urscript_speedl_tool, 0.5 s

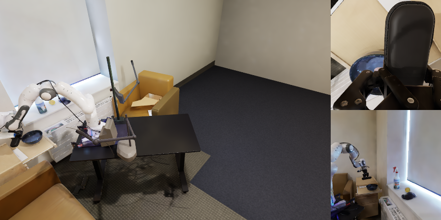R -1369 1252 1343, -5 97 24, -98 -1 -18, 58. Camera 1367, 0 57 82, 100 0 0

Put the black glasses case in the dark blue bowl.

speedl(in_tool([-0.130, -0.003, 0.024, 0.04, -0.12, 0.07]), a=5)
rq_move(202)
